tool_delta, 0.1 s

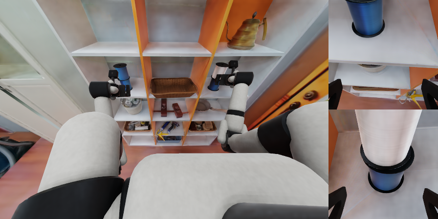R 410 322 601, 10 48 87, 99 -1 -11, 89. L -270 344 496, -4 58 81, 100 -1 6, 89. Base. Camera 148, 0 72 70, 100 0 0

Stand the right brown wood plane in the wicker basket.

R468488479509502496501 L500500500500500500501
